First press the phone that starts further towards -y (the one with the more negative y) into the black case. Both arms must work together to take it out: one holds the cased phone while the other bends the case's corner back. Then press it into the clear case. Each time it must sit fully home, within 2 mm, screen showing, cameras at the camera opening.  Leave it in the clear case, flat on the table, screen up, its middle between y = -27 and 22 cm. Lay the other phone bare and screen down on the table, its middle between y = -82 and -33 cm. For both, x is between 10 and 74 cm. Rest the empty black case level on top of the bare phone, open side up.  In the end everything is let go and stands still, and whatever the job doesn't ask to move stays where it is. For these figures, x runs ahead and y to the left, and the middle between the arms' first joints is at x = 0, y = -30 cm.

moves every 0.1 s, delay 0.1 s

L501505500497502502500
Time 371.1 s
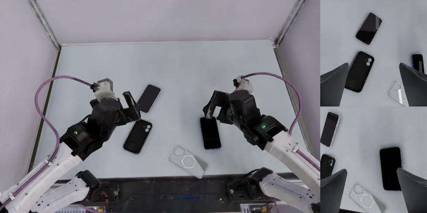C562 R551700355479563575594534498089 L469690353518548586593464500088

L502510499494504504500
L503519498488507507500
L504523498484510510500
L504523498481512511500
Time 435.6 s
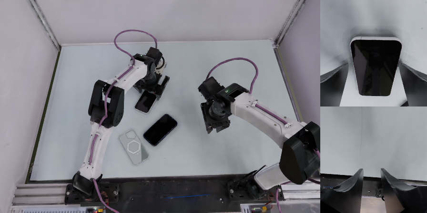C562 R549719344499599515598498517031 L486745399511597521590499456088

L503499502
L503499502
L503499502
L503499502
L503499502
L503499502
L503499502
L503498502
L503497502
L503496502
L503497502
L503497502
L503496502
L503497502
L503497502
L502497502
L502497502
L503496502
L502494502
L503494502
L502494502
L502494502
L502494502
L502494502
L502494502
L503494502
L502495502
L500495500
L499495500
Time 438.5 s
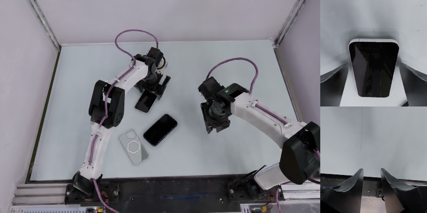C562 R549719344499599515598498517031 L487745400512597522589499455088

L498495500
L498496500
L498496500
L498496500
L498496500
L498496500
L499496500
L499498499
hold
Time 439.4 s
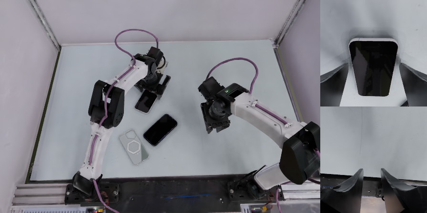C562 R549719344499599515598498517031 L487744400512597523589499455088

hold
hold
L501500500500500500470
L501500500500500500470
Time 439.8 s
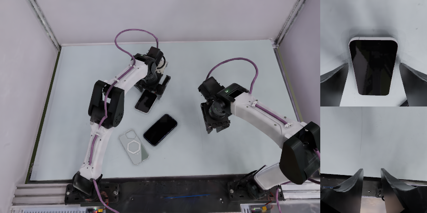C562 R549719344499599515598498517031 L487744400512597522589499455080

L500500500500500499478
L500501500500500499488
L501500500500500499488
L501500500500500499488
L501485500
L501470500
L501470501
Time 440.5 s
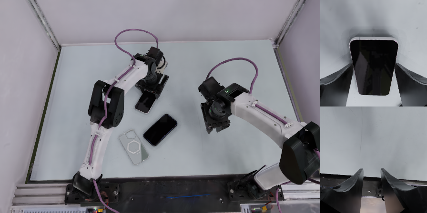C562 R549719344499599515598498517031 L487743399512597522589499455071

R498500502500500503540 L504459500500499494490
R496499503499500507540 L506455497499498489490
R492498506498500515540 L509459490496496482490
R488497510497499522520 L512462489495494477490
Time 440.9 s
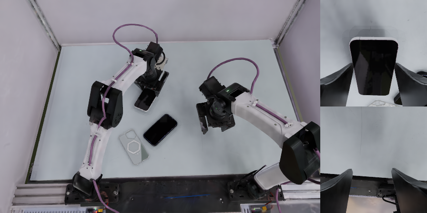C562 R549719344497599514599501516071 L488735398515597520589496455071

R484495512497497526515 L514470488494492473490
R481494512497496529506 L516480486493492471490
R477493512498494530500 L520488487493492470490
R476493511497494531500 L524489490493493468490
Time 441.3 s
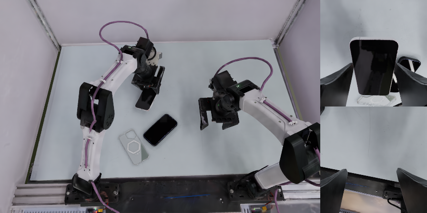C562 R548719348474596510596525511087 L489727392535592516589473463071

R476493512498494531500 L526486493495493467490
R476494512497494532500 L527481495496493466490
R476496511497494532500 L527478495496493466490
R476494511497493532500 L527476496496493465490
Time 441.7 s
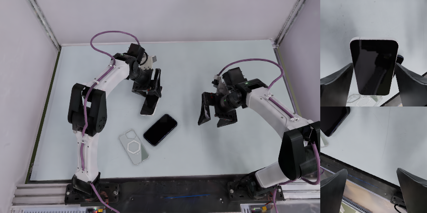C562 R545718351450586506586549509087 L492727387555583513582450473071

R476492512497493533500 L527475496496493465490
R476490512498494533500 L526476495496493464490
R477490512498495534500 L526474496496494464490
R478489511498495534500 L526472496497494464490
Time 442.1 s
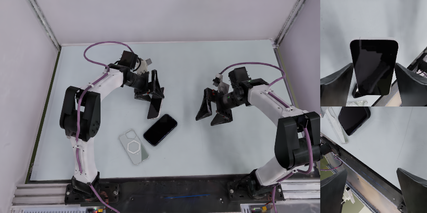C562 R541718354429571502571570507087 L497726383572567515569429484071

R479487512499495534500 L525469498497495464490
R480486513499495534500 L523468497498495464490
R480485512498496534500 L522466497498496463490
R480484512498496535500 L520465496498496463490
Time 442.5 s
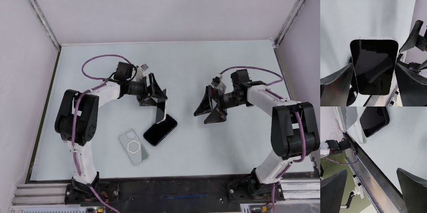C562 R538718357415553499553585505087 L501725379584550519552415494071

R479483512497496535500 L520463496499496463490
R478482512497496535500 L518461496500497464490
R474481512498496534500 L518462495501498465490
R471479511500495530500 L516467494501499468490
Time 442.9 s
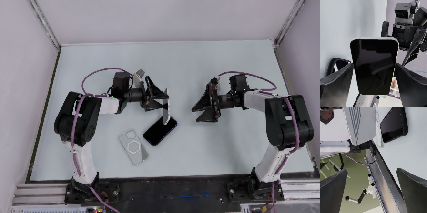C562 R533718361404529499529596498087 L505720378593526526527404502071

R471477510502494527500 L514477492500500473490
R469478504503493522500 L511484491500502481490
R470480498503493518500 L508485495502502487490
R472481493503493514500 L505487498504502492490
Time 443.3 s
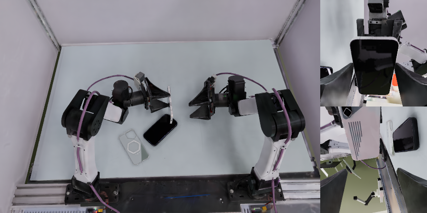C562 R528717366401512501512599495087 L508715376595506529504400505071

R475482491504494511500 L504494498503502495490
R479484491505495508500 L504499498502502497490
R485487495505497505500 L503501497501502497490
R488492498504498503500 L503502497501502498490
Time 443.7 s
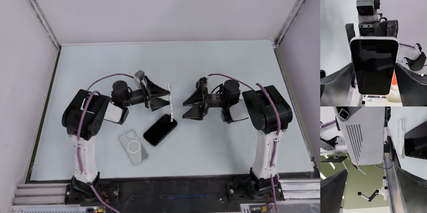C562 R522713364400503496503600497087 L508712376596502529501400502071

R488497499502499502500 L503502498
R490500500
R492501501
R494501503
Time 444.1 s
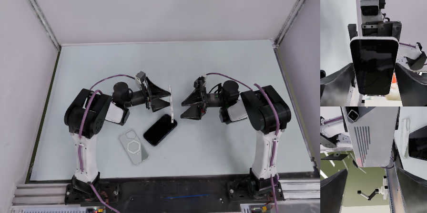C562 R520713363400502495503600496087 L509713376596501528500400502071

R495501503
R495501502
R495501502
R495501502
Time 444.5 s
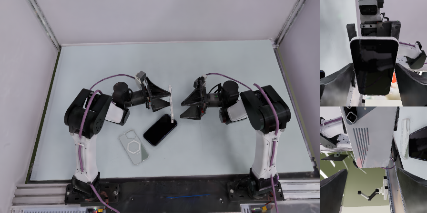C562 R520713363400502496502600497087 L509713375596500528500400502071

R496499502
R498497503
R499497503
R500497503
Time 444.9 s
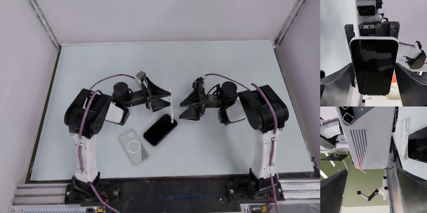C562 R519713363400502495502600498087 L509713375596500528500400502071

R500498501
hold
hold
hold
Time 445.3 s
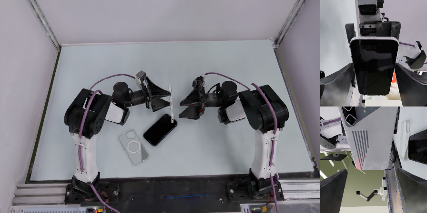C562 R519713364400502495502600498087 L509713376596500528500400502071

hold
R496499501501499500500
R493499501
R490498501502499500500
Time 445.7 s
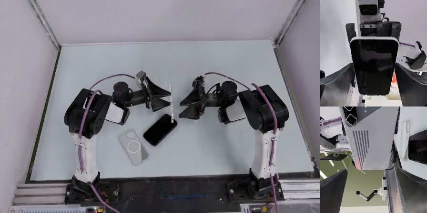C562 R519713364400502495502600499087 L509713376596501528500400502071

R492500500
R493502500
R493502502500500500500
R491501502501500500500
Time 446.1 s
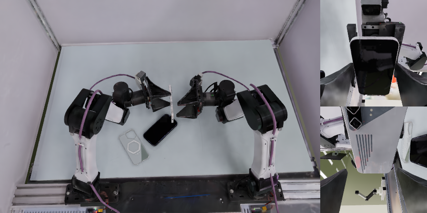C562 R516712364400501494501600501087 L509713376596501528500400502071

R491502502
R494502501
R497504501
R499504501
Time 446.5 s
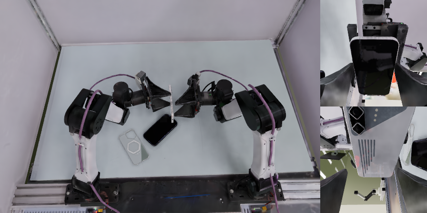C562 R514711364400501494501600502087 L509713376596501528500400502071

R499504501
R499504501
R499504501
R499503500
R499502500
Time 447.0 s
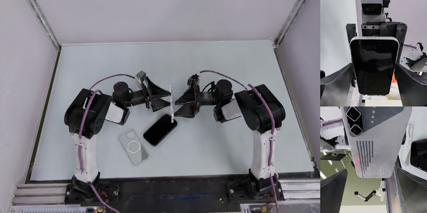C562 R514712364400501494501600501087 L509713376596501528500400502071

hold
hold
hold
hold
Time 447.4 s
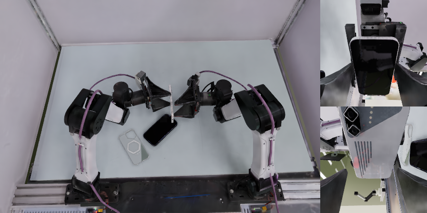C562 R514712364400501494501600501087 L509713376596501528500400502071

R497500500500499500500
R495500501500498501500
R492500501500497501500
R491500501500497501500
R493498500500497501500
R496497499
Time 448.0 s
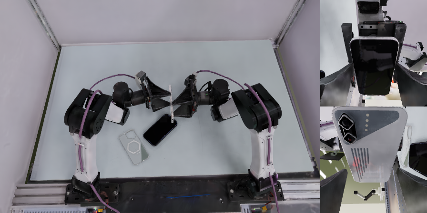C562 R511713365400501492501600502087 L509713376596501528500400502071

R499497499
R500498498
R500497498
R501497498
R501497498
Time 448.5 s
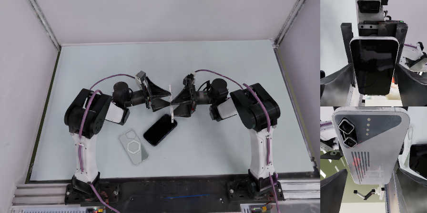C562 R510713365400501491501600502087 L509713376596501528500400502071

R501498499
hold
hold
hold
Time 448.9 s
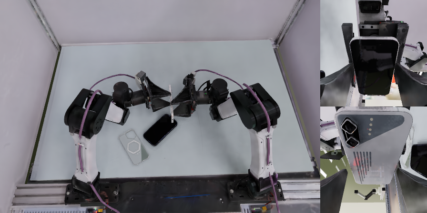C562 R510712365400500491500600501087 L509713376596501528500400502071

hold
R500500499500500500470
R500501500500500500470
R500501500499500500478
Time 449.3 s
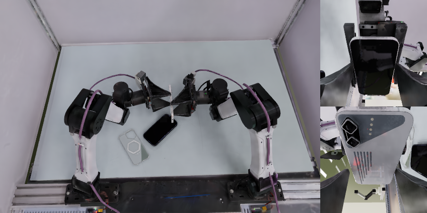C562 R510712365400500491500600502076 L509713376596501528500400502071

R500500500499500500487
R500500500499500500487
R500500500499500500487
hold
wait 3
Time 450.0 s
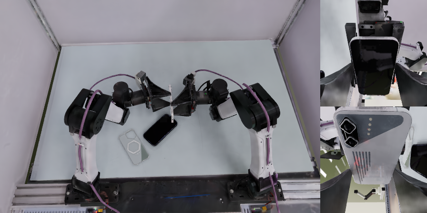C562 R510712365400500491500600502071 L509713376596501528500400503071

L499501500500500500518
L499501500500500500518
L499501500500500500516
hold
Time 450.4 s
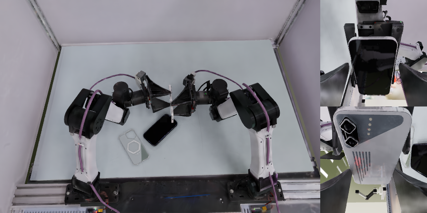C562 R510713365400500491500600500071 L509713376596500528500400502087

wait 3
L486501495500500501500
L472502491500500502500
L459502486500501503500
L464499486
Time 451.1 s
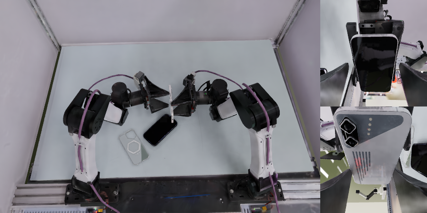C562 R510713365400500491500600499071 L506714375596501528501400502088

L468498481501503510500
L473501474500505517500
R501501496500501496490 L475507469497506524500
R502503493499502492490 L475512468496505527500
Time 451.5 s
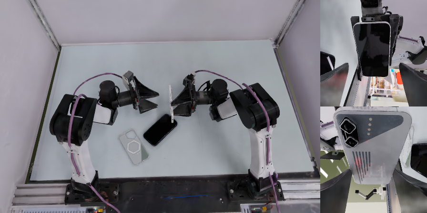C562 R510713365400501491501600500071 L495709372595510530512401494088

R504506486497504485490 L478523468492505530500
R505507478496506480490 L480529469490504531500
R506514474494508476490 L480528469490503533500
R507524471492508473490 L479525468491503533500
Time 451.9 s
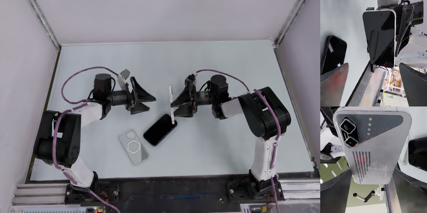C562 R511711363401511494511599501071 L491711368591530527533406493088

R509533469489509470490 L479522468492503533500
R511537468487509469490 L479520467493503533500
R513535467488509469490 L480518466493503532500
R514531467489509469490 L479515466494503532500
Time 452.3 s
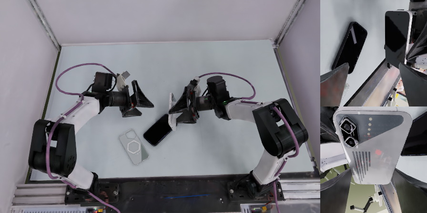C562 R512716355408539501539592493071 L485715362577558525561421494088

R515529468490509470490 L478513468495502532500
R515528468490509470490 L477512470496502532500
R516528469490509470490 L476511470496502532500
R516527469489510470490 L475511471496501532500
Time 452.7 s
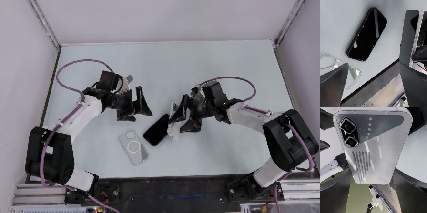C562 R513720348420559504558580487071 L481717356562575523578438492088

R516524471490510470490 L474510472496501532500
R516520474491511471490 L473508472497500533500
R515516477492512471490 L472507473497500533500
R514512480493513472490 L471506473498500533500
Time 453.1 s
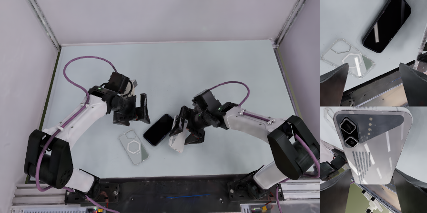C562 R517728337443582502580556478071 L477719350536591521593466488088

R513510481494514472490 L470505474498499533500
R514510480494514472490 L469504474498498533500
R515512479494514472490 L473502480498497525500
R517514479493515471490 L478502486497496517500
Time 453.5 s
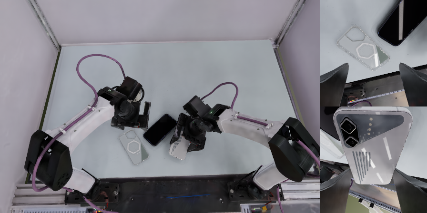C562 R518729331461592502588538472071 L473720345516596522598488484088

R519519478493515469490 L481503490496495511500
R520522478492515468490 L486502492496496508500
R519517484495513475490 L488502492496496507500
R518518490496511481490 L490501492496496506500
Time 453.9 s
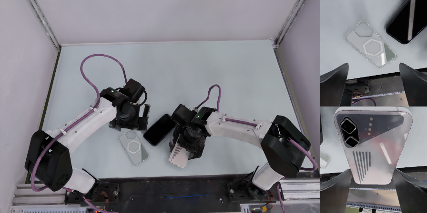C562 R519734324487599499592511463071 L470720344507597522599496485088

R518517495498509486490 L491502493496497505500
R515518496499507488490 L494503494497498503500
R514519496499506489490 L497502496
R513518495499505490490 L499501498
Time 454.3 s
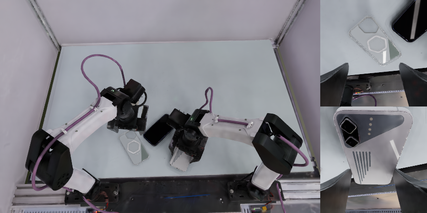C562 R520737323494600498591505459071 L468720342503598520599499487088

R512516495499505491490
R512513496499504492490
R513511496499504492490
R513509496499504493490
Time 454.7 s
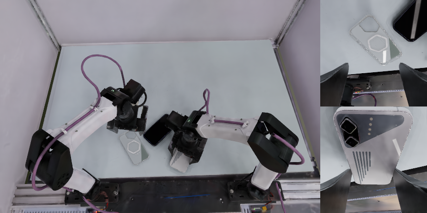C562 R520739323496600498591503458071 L468720342503598519599500488088

R513509496499503493490
R513512496499503493490
R513514496499503493490
R512515496499502494490
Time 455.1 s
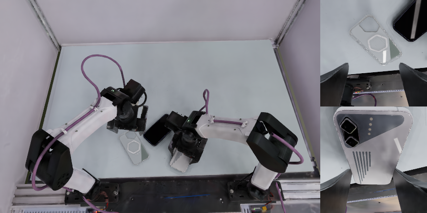C562 R521740323498600498590501456071 L468720342503598519599500488088

R509514496499501496490
R507510497499501497490
R506508497
R506506497
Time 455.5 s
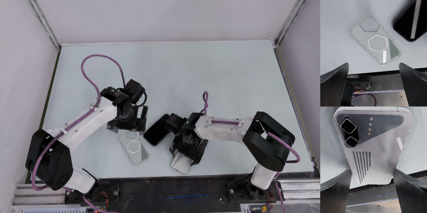C562 R522742322500600498590499456071 L468720342503598519599500488088

R506505497
R507505497499501497518
R507505496499501497518
R507504497499501497516
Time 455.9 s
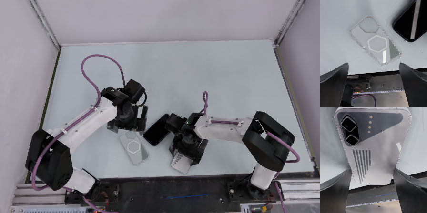C562 R522743322500600498590500455079 L468720342503598519599500488088

R506504497
R504502498
R503502499
R502501499
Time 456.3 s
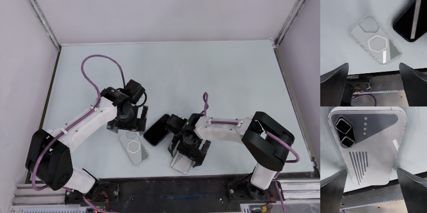C562 R523744322501600498589498455088 L468720342503598519599500488088

R502500499
R502500499
hold
hold
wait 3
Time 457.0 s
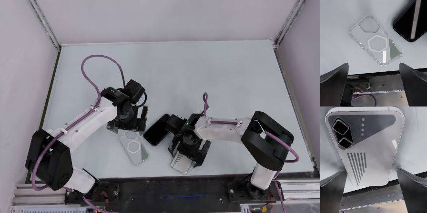C562 R523744322502600498589497455088 L468720342503598519599500488088

hold
R500492500 L507502503499503501500
R500485500 L514503507498507501500
R502470501500499500500 L526507513496513502500
R502456503501498501500 L538509520495519503500
R498457506502498503500 L532506518496516502500
R507460513505492504500 L531506516496516501500
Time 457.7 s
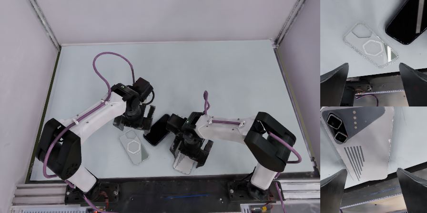C562 R525739321505600496589494455088 L475723345502599515597501477088

R520467519505486502500 L529505515496516501500
R524474520505485501500 L528503515497515501500
R528475525507482501500 L532507514495518503500
R530476526508479502500 L531509512494519504500
